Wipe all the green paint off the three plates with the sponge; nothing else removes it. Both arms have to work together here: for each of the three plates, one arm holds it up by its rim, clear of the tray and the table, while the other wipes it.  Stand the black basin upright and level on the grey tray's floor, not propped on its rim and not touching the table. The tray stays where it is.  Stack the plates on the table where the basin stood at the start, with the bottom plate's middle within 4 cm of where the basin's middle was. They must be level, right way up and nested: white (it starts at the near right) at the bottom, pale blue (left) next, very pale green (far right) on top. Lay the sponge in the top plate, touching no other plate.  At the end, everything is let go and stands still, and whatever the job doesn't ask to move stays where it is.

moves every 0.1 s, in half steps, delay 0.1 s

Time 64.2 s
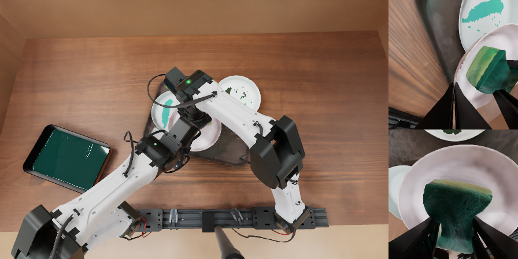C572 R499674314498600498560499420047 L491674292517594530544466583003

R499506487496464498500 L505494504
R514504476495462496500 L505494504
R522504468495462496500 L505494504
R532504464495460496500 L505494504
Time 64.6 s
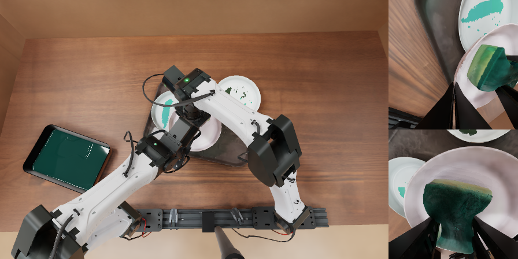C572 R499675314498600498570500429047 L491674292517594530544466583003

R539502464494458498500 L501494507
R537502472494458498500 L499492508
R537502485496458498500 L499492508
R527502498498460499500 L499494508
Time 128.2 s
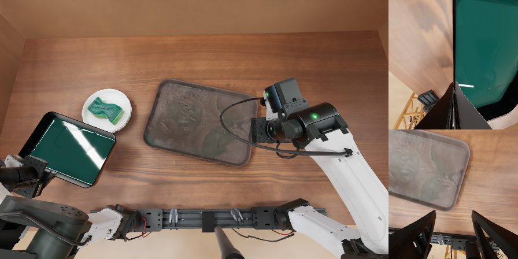C572 R552652297494597523600506503064 L393667271510598519534479592003

L557492534508496497498
L555494534508496497498
L565498537506496496498
L582498542505498493498
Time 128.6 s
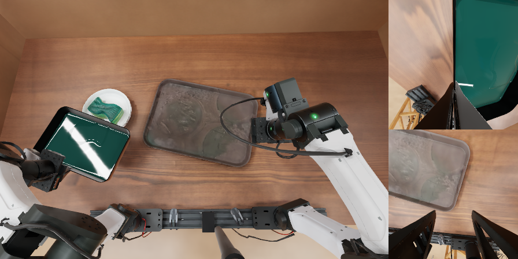C572 R552652297494597523600506503064 L403667275509598519535479591003

L556496532505496493498
L554496531507492494498
L562498532504492495498
L583498536504496495498
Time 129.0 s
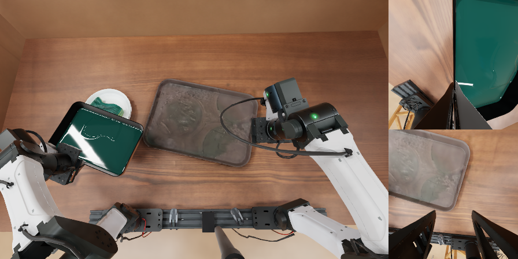C572 R552652297494597523600506503064 L414667280509598519536479591003

L558496528504494495498
L554498526502492494498
L562500528502492494498
L580502531502494494498
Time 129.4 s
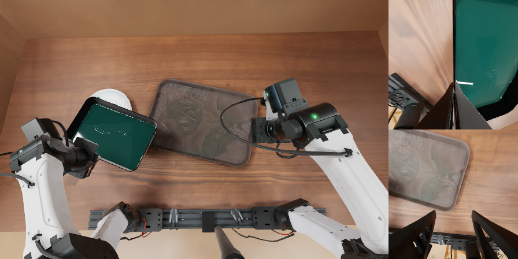C572 R552652297494597523600506503064 L425667284509598520537478591003

L557500524502492494498
L556500523502490496498
L562504523502490496498
L578504526502494496498
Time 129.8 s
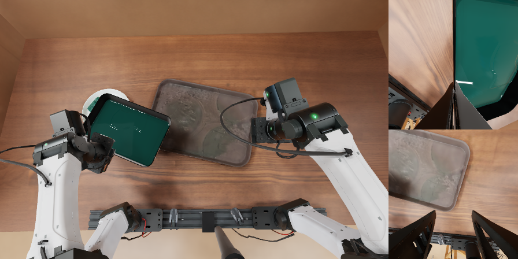C572 R552652297494597523600506503064 L436668287509598520537478590003

L553502519500492496498
L553502519499490497498
L563504521501490498498
L580508526501494498498
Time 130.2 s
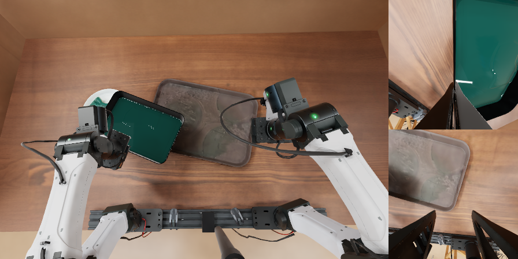C572 R552652297494597523600506503064 L447669290509597520538478590003

L553508518497492497498
L550512516496490500498
L557512519497490501498
L576512525499492502498
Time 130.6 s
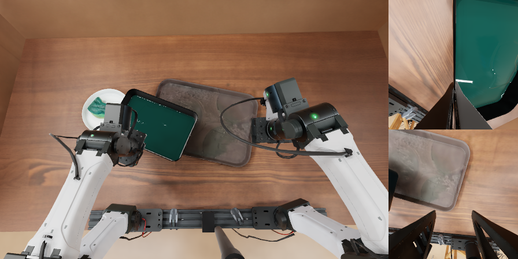C572 R552652297494597523600506503064 L458670292510597520538477590003

L552506521498492499498
L550504525499490502498
L561498536504492502498
L582496542506494500498
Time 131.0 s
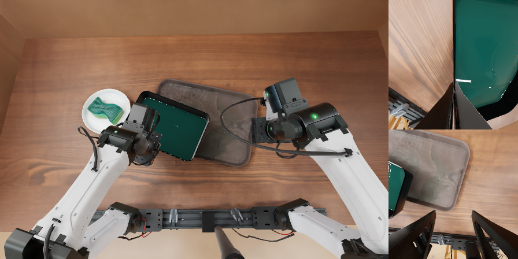C572 R552652297494597523600506503064 L469673292510598517538480591003

L559490541507494499498
L558488543508492501498
L566490544508492501498
L586494548508496501498
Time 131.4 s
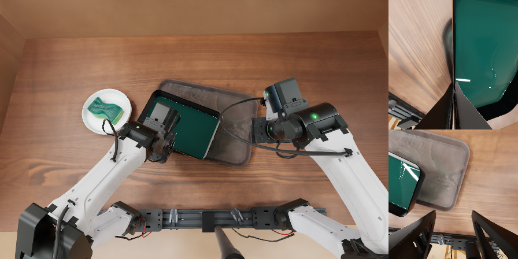C572 R552652297494597523600506503064 L479675294509598517538481591003

L563492541506494500498
L558504539506494500498
L556514538507494503498
L563522537506496502498
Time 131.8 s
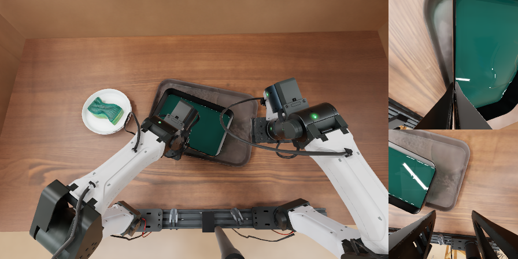C572 R552652297494597523600506503064 L490677297510598517537481591003

L550514531506496502498
L532516533508496501498
L522516535511496500498
L517518533510498502498
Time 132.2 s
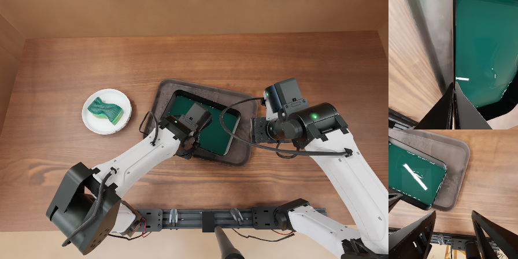C572 R552652297494597523600506503064 L497681298510598517537480591003

L508524523505498504498
L504526517504500506498
L503526514504500506498
L500528511501500507498
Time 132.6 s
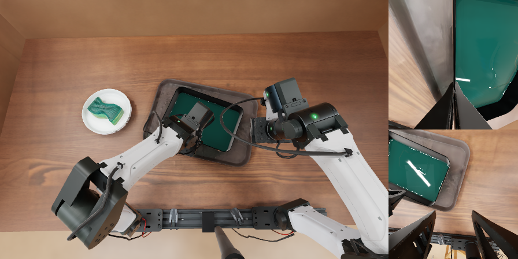C572 R552652297494597523600506503064 L499683301512597521535477591003

L501528509501500507498
L501528509501500507498
L499522508501500507498
L496516509501500507498
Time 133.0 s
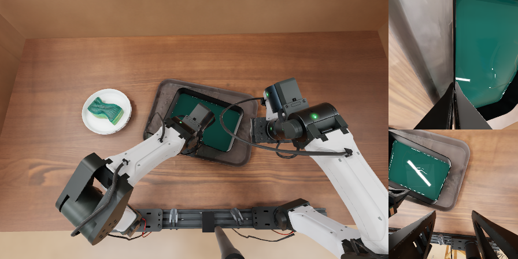C572 R552652297494597523600506503064 L500686301512597521535477591003

L494512508502500505498
L496512509502500505498
L496510509502500505498
L496510509502500505498
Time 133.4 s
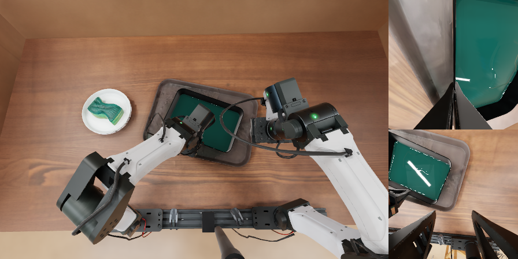C572 R552652297494597523600506503064 L500687301512597520535477591003

L496508509502500505498
L498506506
L497504503
L497504503
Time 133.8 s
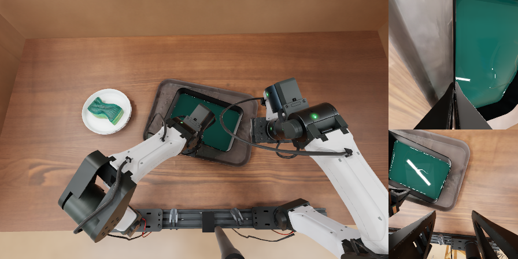C572 R552652297494597523600506503064 L500687302511597521535476590003

L497502503
L497502503
hold
hold
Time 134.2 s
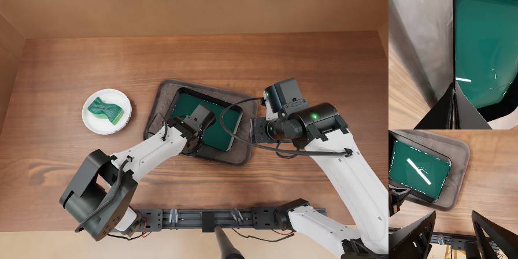C572 R552652297494597523600506503064 L500688303510597522535476590003

hold
L498500499499500502530
L500498500500500500530
L503498499501500498518
L506500496
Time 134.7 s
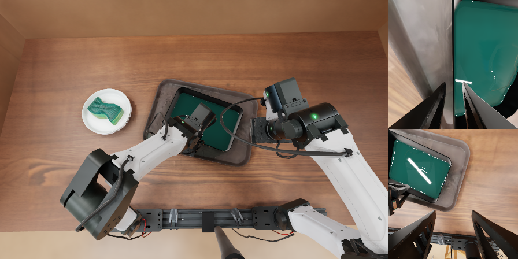C572 R552652297494597523600506503064 L499688303508597523536476590031

L507500494
L505500493
L510468497501502492500
L515438500506502490500
L508404486506502490510
L504382476509500489510
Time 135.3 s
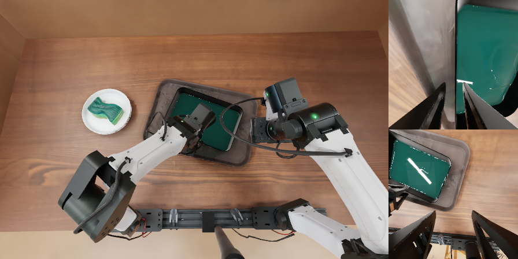C572 R552652297494597523600506503064 L498684302507597522536477590034

L493394460506500490523
L487414453506498492519
L484444459502498494525
L490462472500498496516
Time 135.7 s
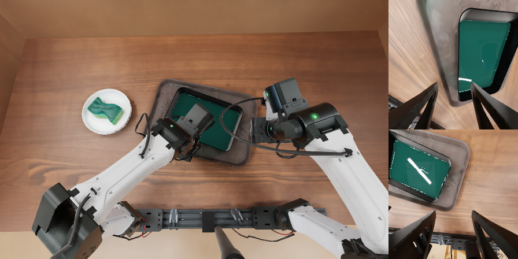C572 R552652297494597523600506503064 L496669295509597523537475589063

L491476479499496497507
L494480482
L497478486
L495478485502498496500
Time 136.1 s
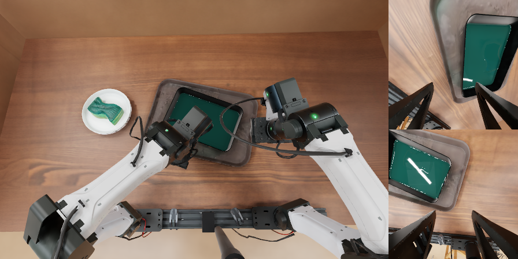C572 R552652297494597523600506503064 L494666291509597522537476590075

L493482484
L495482485
L496484490
L499488493
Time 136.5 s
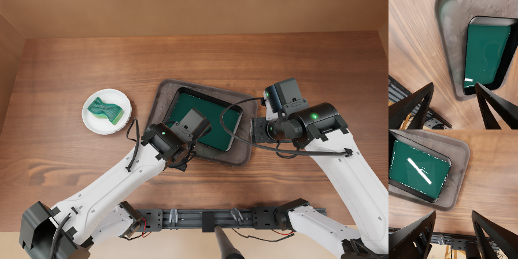C572 R552652297494597523600506503064 L493664289509597522537476590075

L500492496
L500492496
L498494495
L500494496
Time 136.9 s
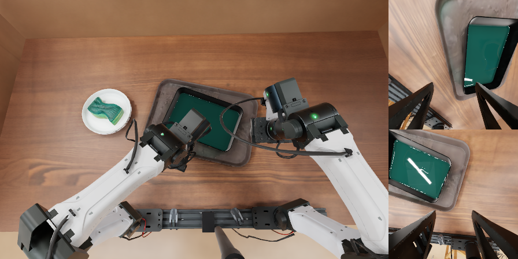C572 R552652297494597523600506503064 L493664289509597522537476590075

L500494496
L500498496
hold
hold
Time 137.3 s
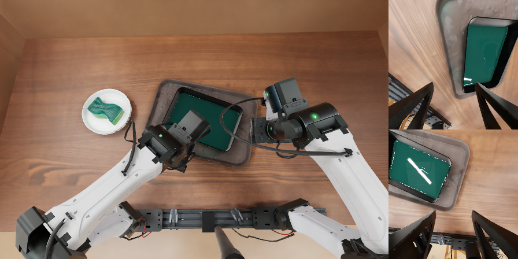C572 R552652297494597523600506503064 L493663289510597523536475590075

hold
hold
hold
hold
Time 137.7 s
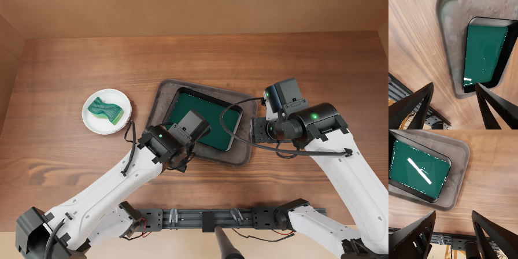C572 R552652297494597523600506503064 L493663289510597523536475590075

hold
hold
hold
hold
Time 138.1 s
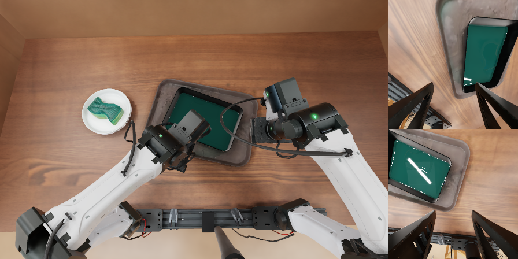C572 R552652297494597523600506503064 L493663289510597523536475590075

hold
hold
hold
hold
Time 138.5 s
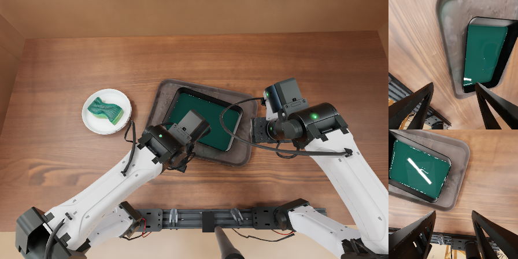C572 R552652297494597523600506503064 L493663289510597523536475590075

done
